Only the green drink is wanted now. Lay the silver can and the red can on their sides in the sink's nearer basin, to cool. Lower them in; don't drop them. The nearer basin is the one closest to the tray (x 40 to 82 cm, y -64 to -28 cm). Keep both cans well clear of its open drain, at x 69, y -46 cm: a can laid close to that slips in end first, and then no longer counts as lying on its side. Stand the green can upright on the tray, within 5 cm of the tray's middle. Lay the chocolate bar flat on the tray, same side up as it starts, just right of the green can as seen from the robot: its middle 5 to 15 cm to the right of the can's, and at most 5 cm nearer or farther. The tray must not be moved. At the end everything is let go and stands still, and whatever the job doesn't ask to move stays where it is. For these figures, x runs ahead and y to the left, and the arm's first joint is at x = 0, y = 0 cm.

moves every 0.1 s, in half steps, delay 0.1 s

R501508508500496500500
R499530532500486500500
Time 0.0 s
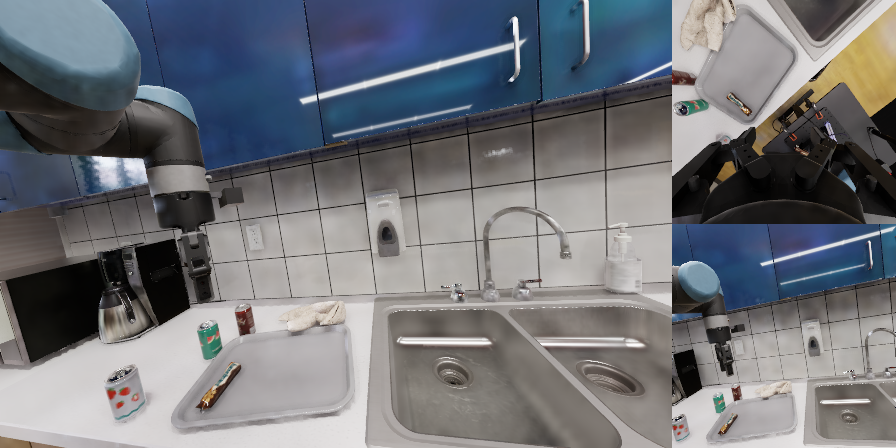C505 R442527336501600499558498418085

R494564567500472500500
R482608604500456502500
R461652636500440502500
R434692653500426502500
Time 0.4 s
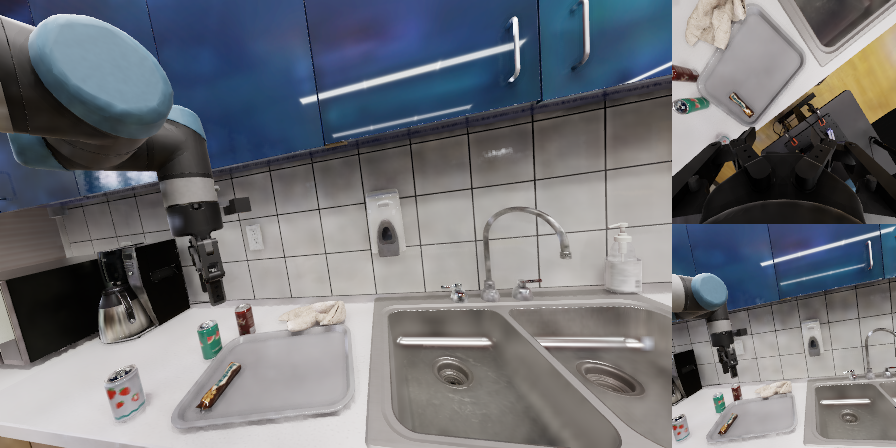C505 R442533344501600499566499424085

R439662620500440502500
R417682617498434502500
R395696603498432502500
R374712593498428502500
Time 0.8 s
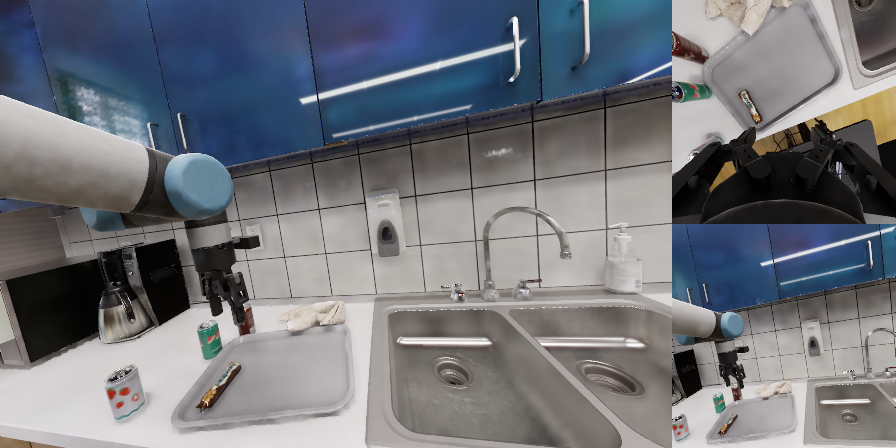C505 R435553360501600500584499445085

R396670566498442502500
R392664549500446502500
R400642530500452502500
R417616518500462502500
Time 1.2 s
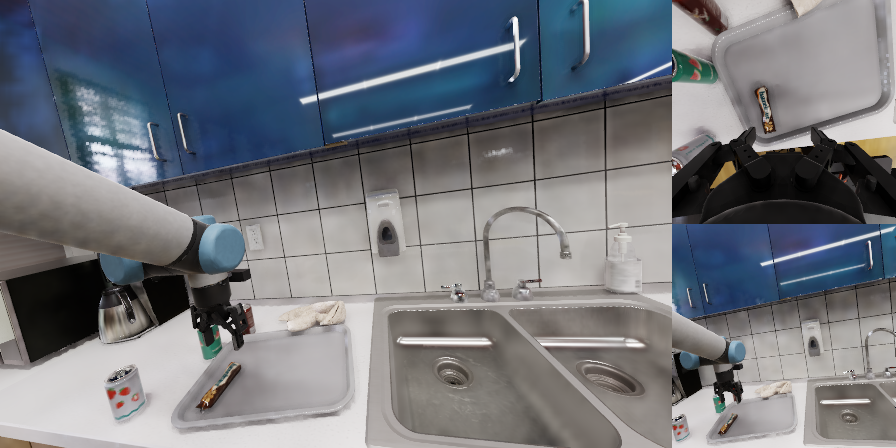C505 R422574370501600500595500468085

R438584508498472500500
R462554500498484500500
R478532496498490500500
R487518495
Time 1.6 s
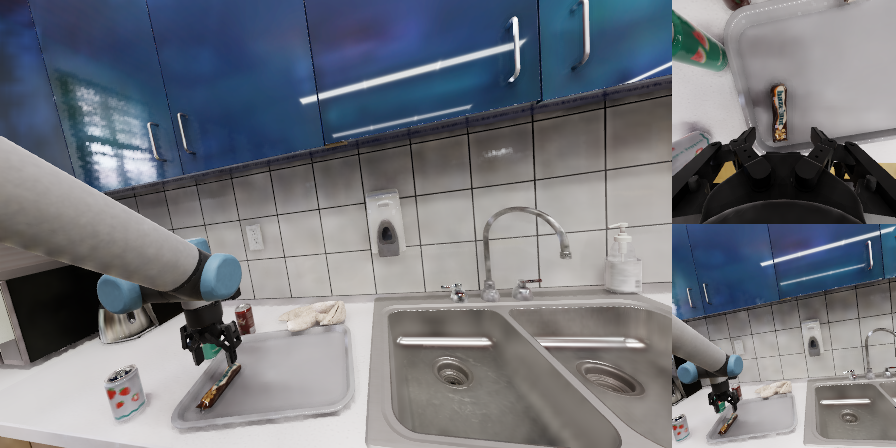C505 R415585373500600501598500481085

R493512495
R495508494
R497506494
R498504496
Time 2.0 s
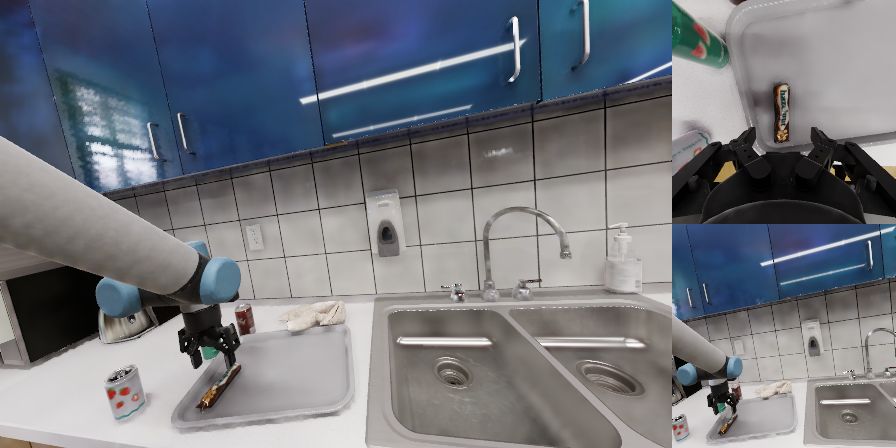C505 R414586372500600500598500483085

R500502496
hold
hold
hold
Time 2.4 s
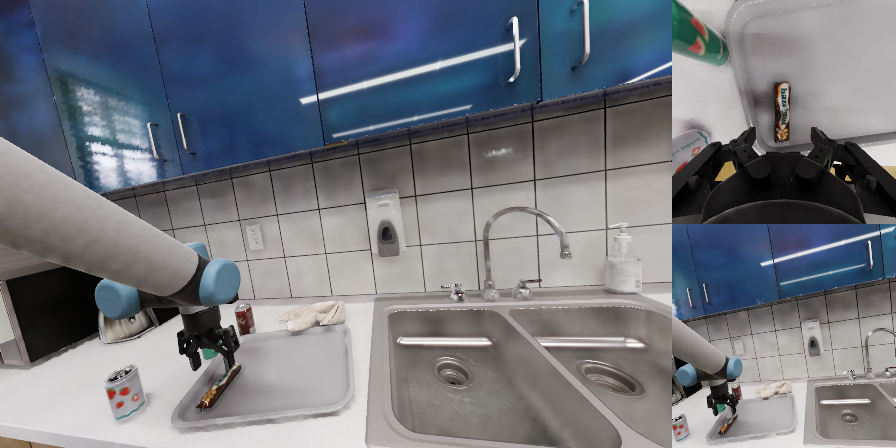C505 R413587372500600500599500483085

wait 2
R499510506500500500492
R497520510500498500492
R497522510500498500492
R495530513
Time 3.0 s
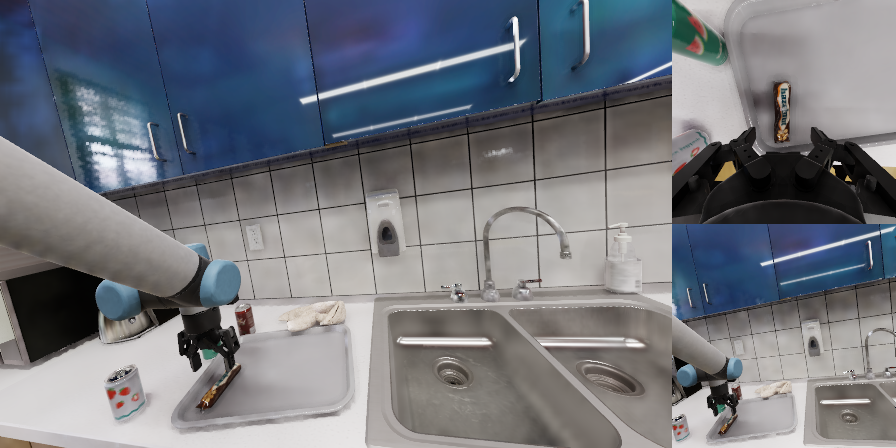C505 R413588372500600500599500483085

R495534513500496500492
R495530511500496500492
R495534511500496500485
R495538511500496500485
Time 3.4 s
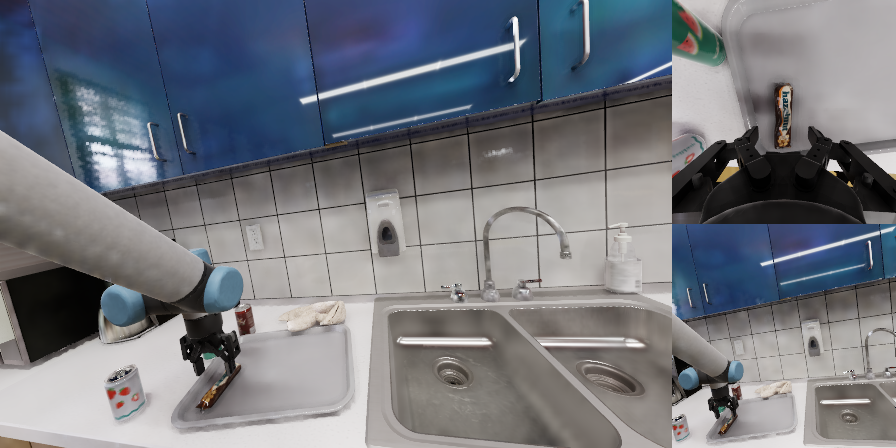C505 R413591373500600500599500484074

R495532511500496500492
R497536510500498500485
R497536510500498500491
R499532508500498500492
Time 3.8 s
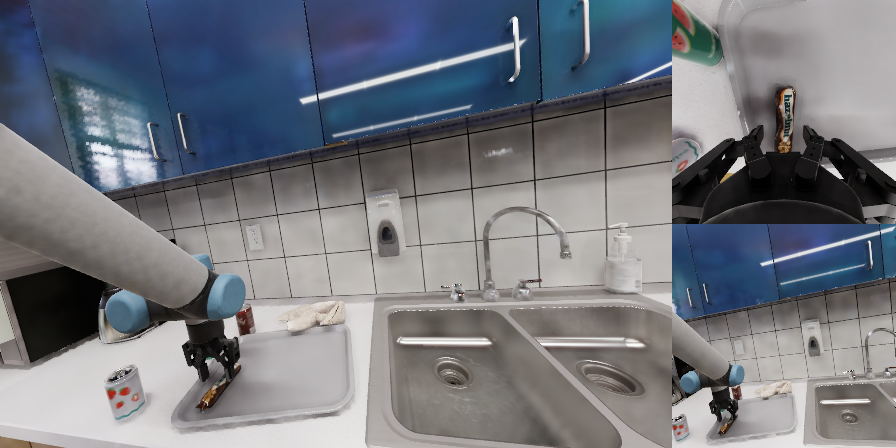C505 R413595375500600500599500485062

R499524506500500500460
R498516504500500500460
R498510502500500500460
R498506500500500500460
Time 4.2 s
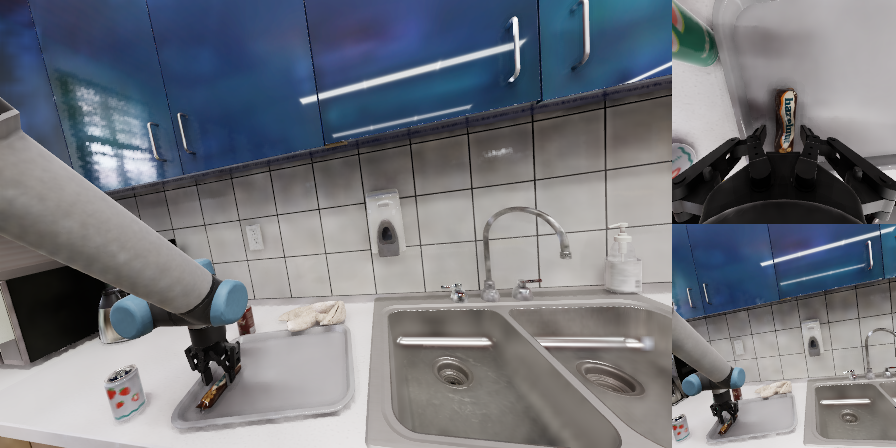C505 R413598376500600500599500486046

R498504500500500500461
R498504500500500500473
R498502500500500500473
R498502498500500500473
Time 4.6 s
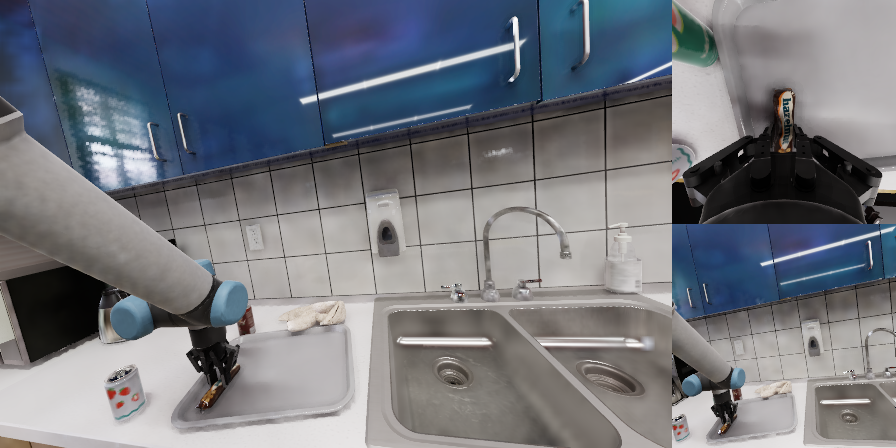C505 R413598376500600500599500486027

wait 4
R498488498
R498472498
R518448500
R539424504
R539432506
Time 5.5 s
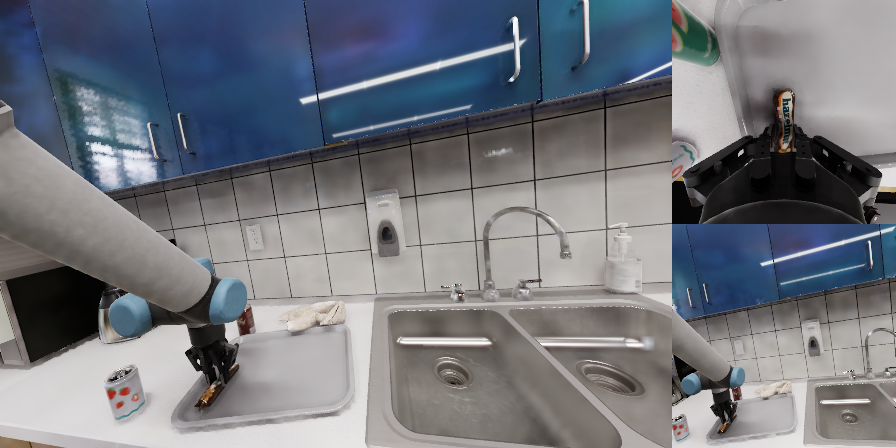C505 R413596375500600500599500486027

R533448507
R521466506
R513480505
R506486503
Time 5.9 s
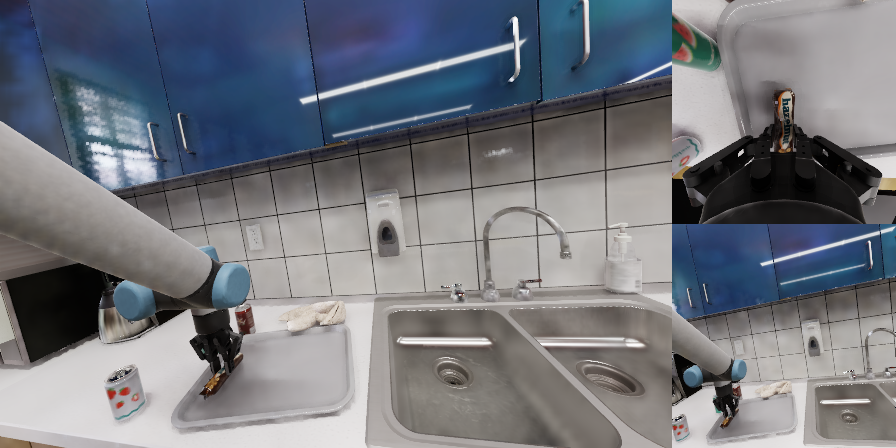C505 R417590375500600499599500486027

R504490504
R502492504
R500494504
hold
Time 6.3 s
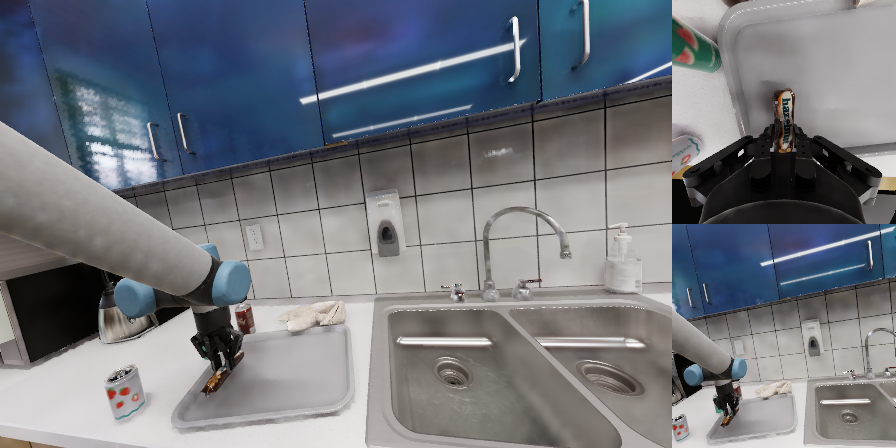C505 R417589376500600500599500486027

hold
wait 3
R512504503
R547508512500496500490
R601514522500492500490
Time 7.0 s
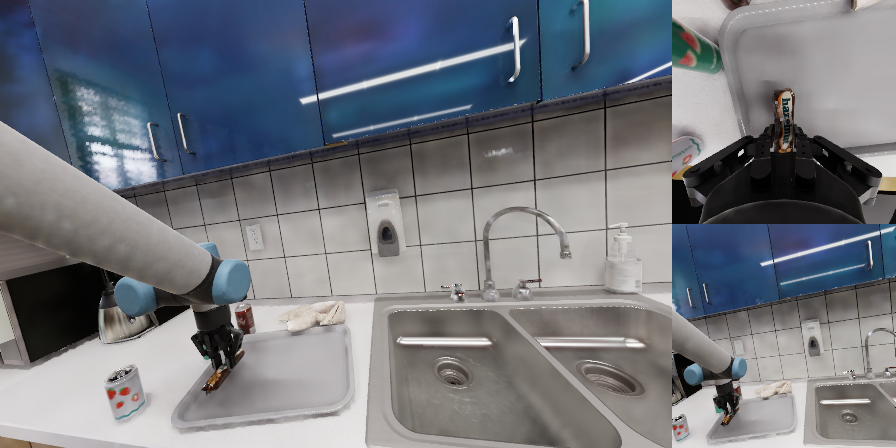C505 R418588376500600500599500486027

R658520531498486500490
R708526532498482500490
R742532525498480500490
R750534512500480500490
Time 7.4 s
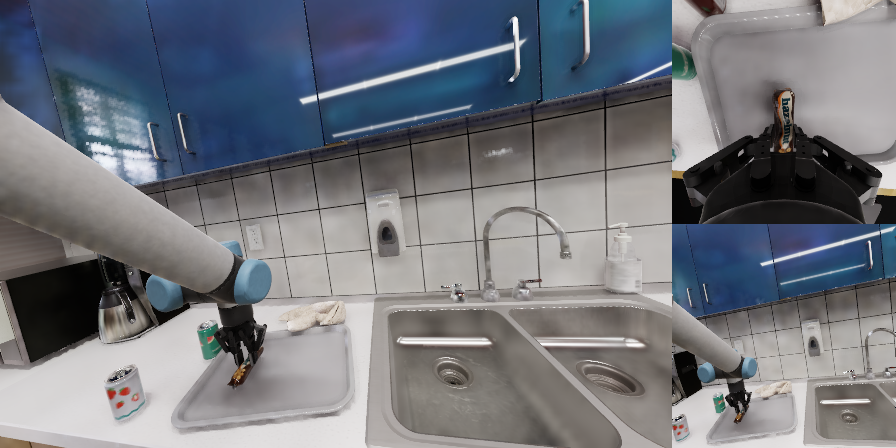C505 R434590380500600500600500491027

R733532500500482500490
R686528492500486500490
R628520492500490500490
R576514493
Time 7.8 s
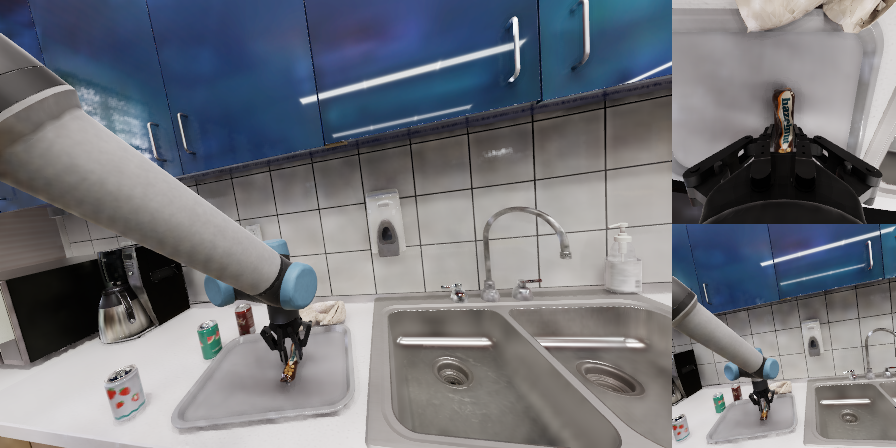C505 R459593381500600500600500497027

R540510494
R520508496
R510506497
R506506499
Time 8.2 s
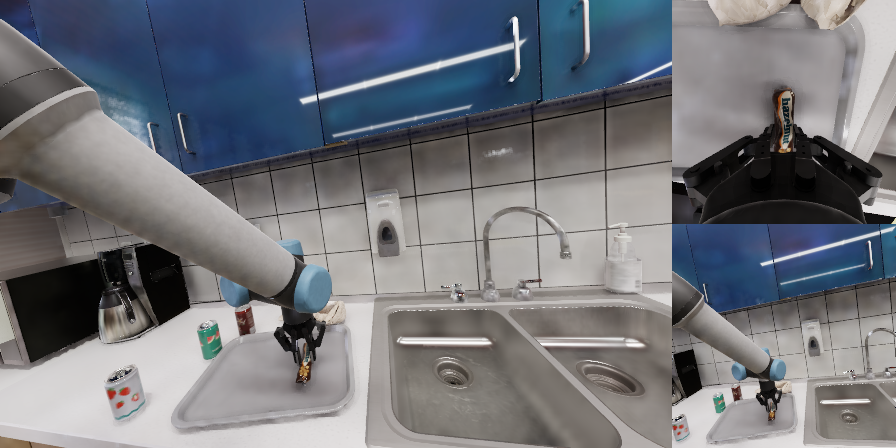C505 R468594380500600500600500500027

R502504500
hold
hold
hold
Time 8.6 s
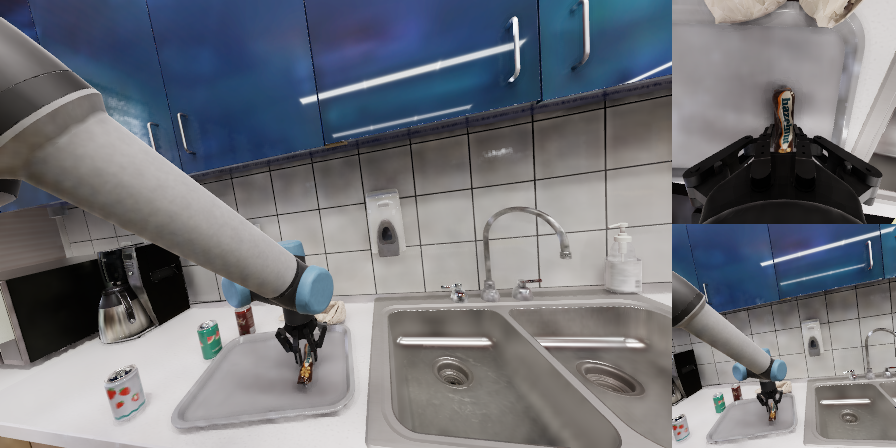C505 R468595380500600500600500500027

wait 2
R500506500
R500514500
R498520500498502500490
R498526500
R498522498498502502523
R498518498498500500523
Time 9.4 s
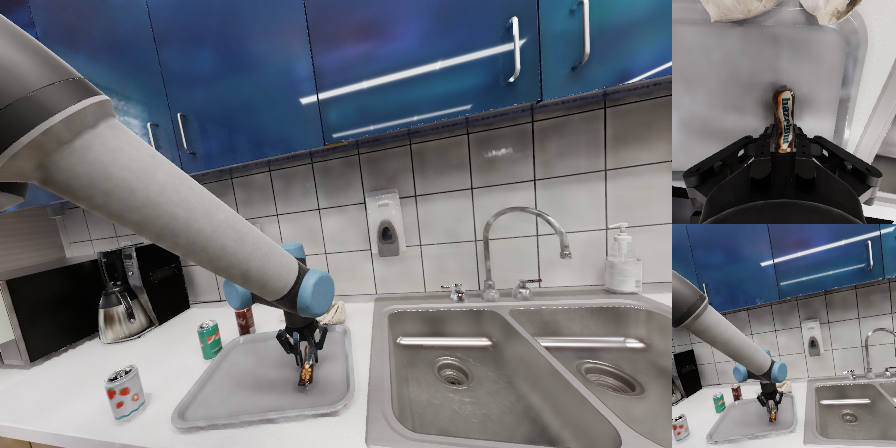C505 R468596380500600500600500500027

R498512496498500500523
R498508496500500500523
R498504496500500500517
R498504496
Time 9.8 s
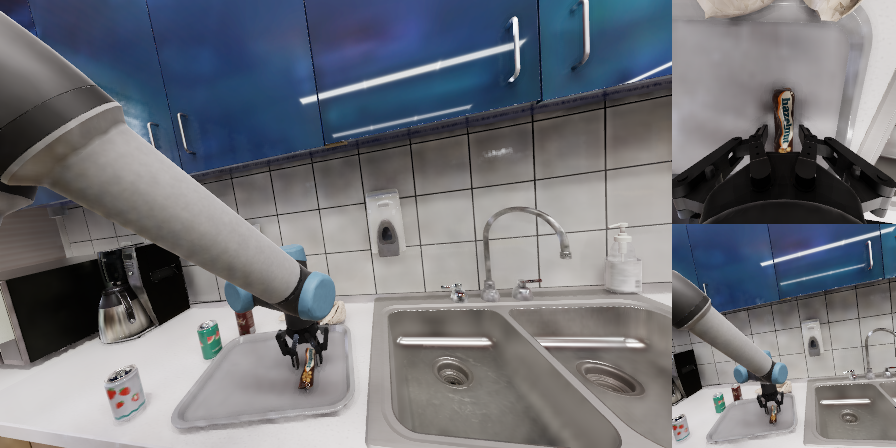C505 R468598380500600500600500500049

R498502496
R498502498
hold
hold
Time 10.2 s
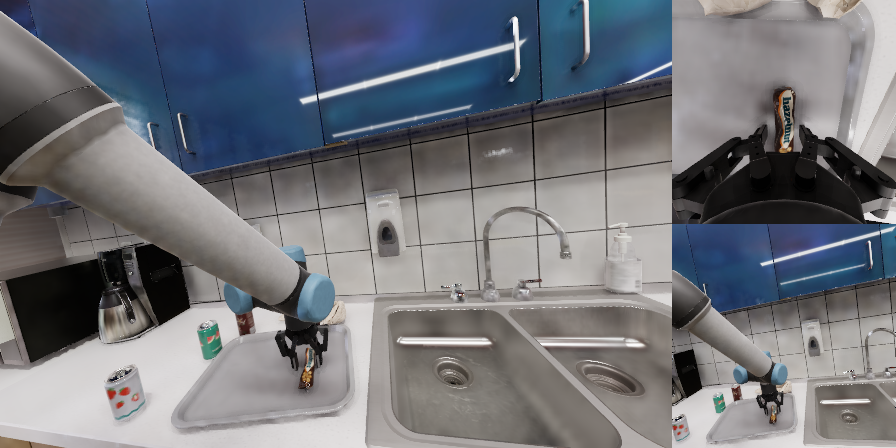C505 R468598380500600500600500500050

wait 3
R496470498500500500509
R494442499500500500509
R469402495516498500517
R447370493534498501517
R421352490548496501518
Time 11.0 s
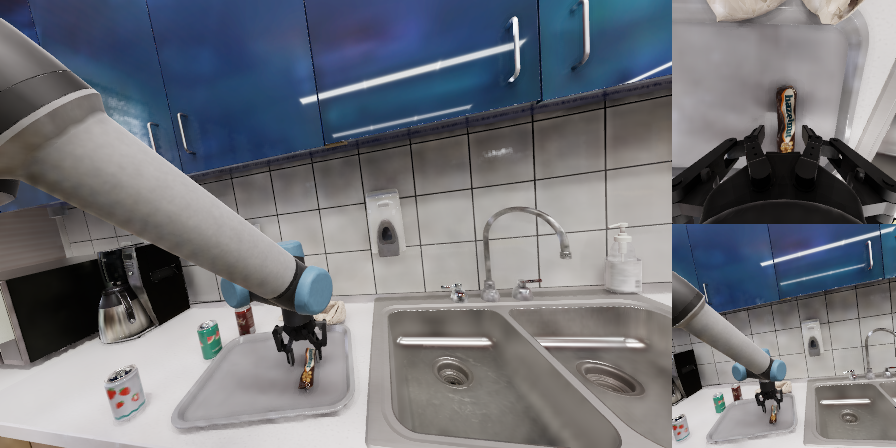C505 R467593379500600501600500500059

R402344485559496502517
R418380488548496501518
R410382485550496501518
R404382483554496501509
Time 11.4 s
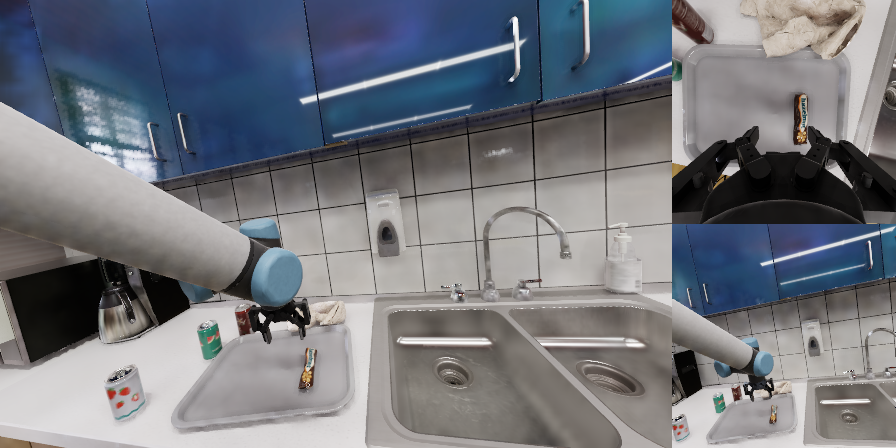C505 R457576378498598522600501501076

R424406485542496500509
R445432489532498501500
R467458493518498500500
R483478496510498499500
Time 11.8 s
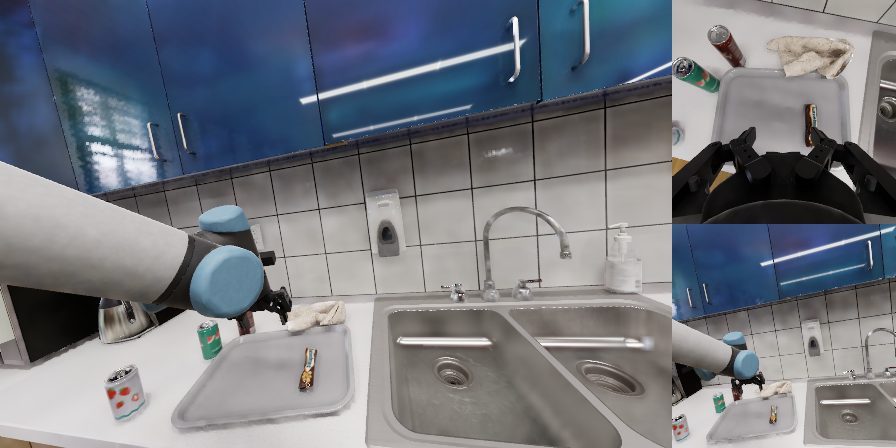C505 R447565377498592539600501503085

R494488497
R498492498
R500496500
hold
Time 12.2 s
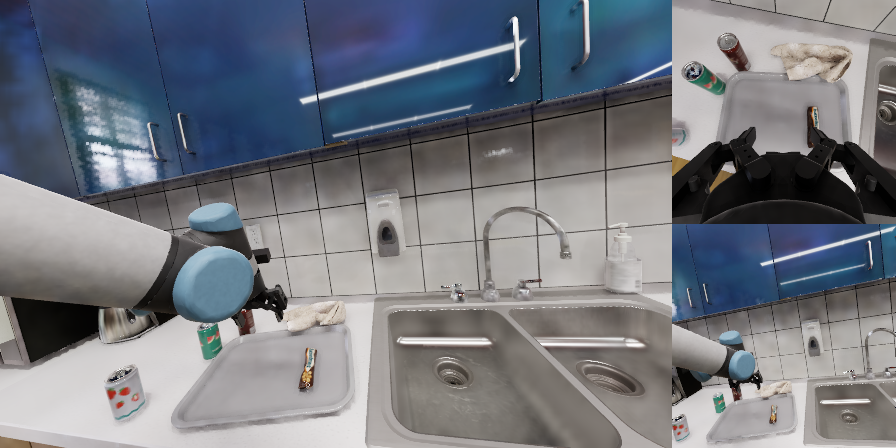C505 R446563376497591541600501504085

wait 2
R494504503
R475510508500500498500
R441518516503500494500
R402528524505498489500
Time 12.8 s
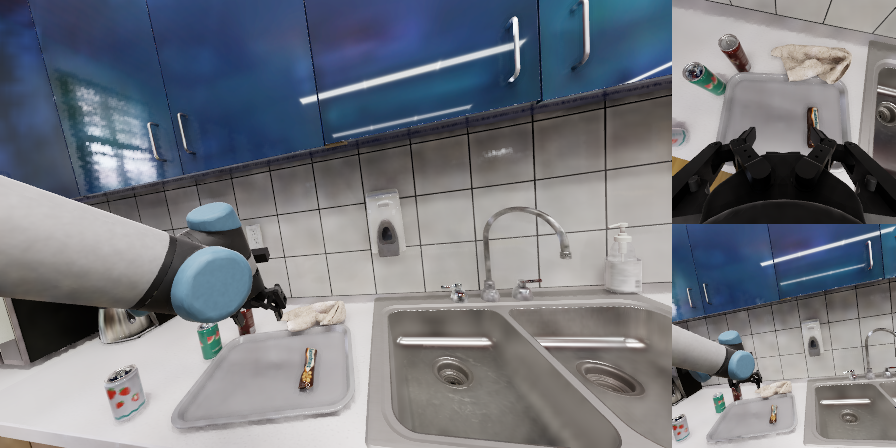C505 R445563377498591542600500504085

R358536528511498487500
R320540525517496486500
R284540515523496486500
R257536497529496489500
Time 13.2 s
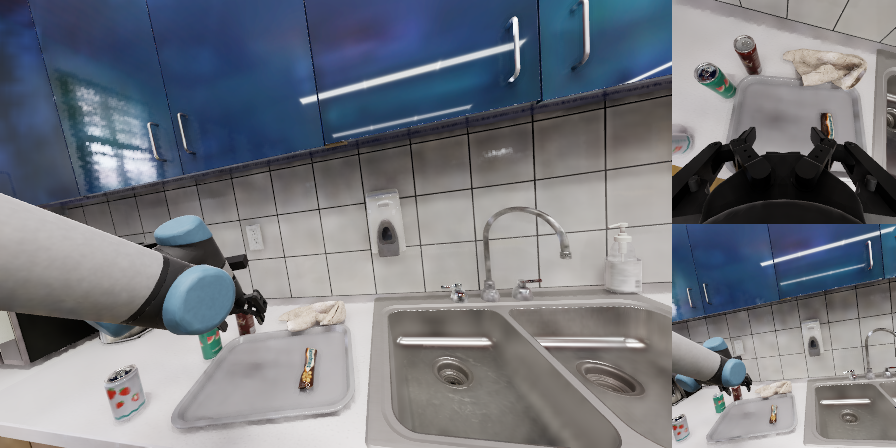C505 R433566380502589545600496505085

R240530475535496493500
R296520471528496497500
R294514452532496501500
R299506433535496507500
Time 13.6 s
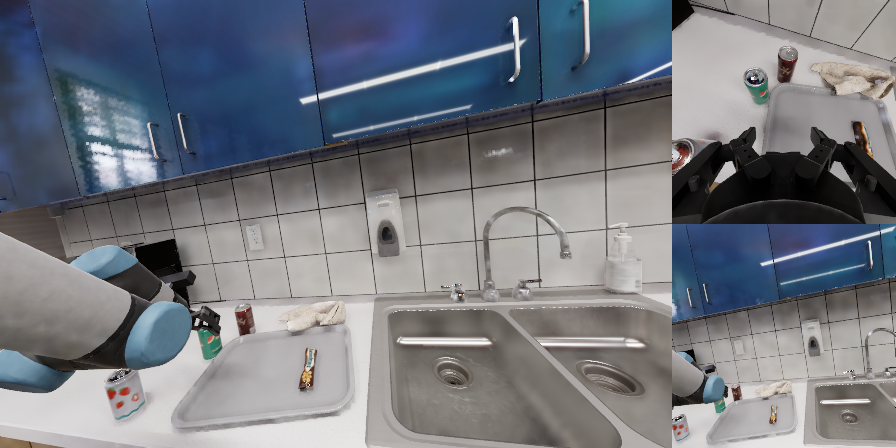C505 R402570379505582557599490506085

R295500415537496512500
R302494401538496516500
R323492395534496521500
R356490401528496519500
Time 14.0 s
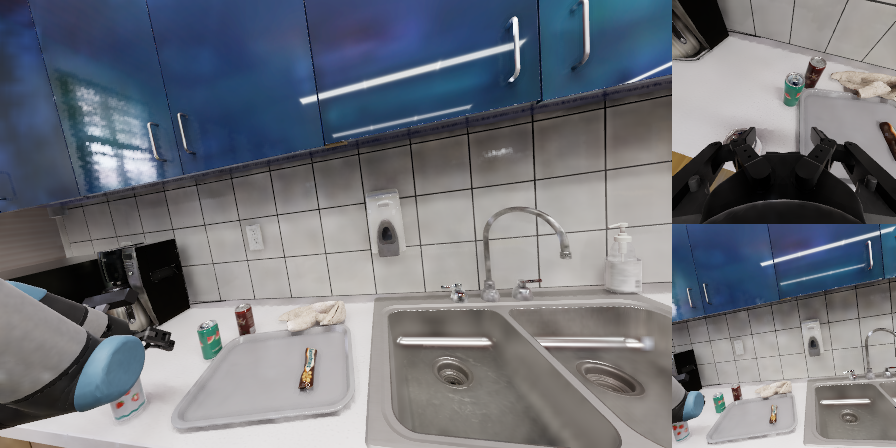C505 R378570371501573569600493506085

R396492422522496516500
R435496446513498511500
R463500467507498507500
R480502482
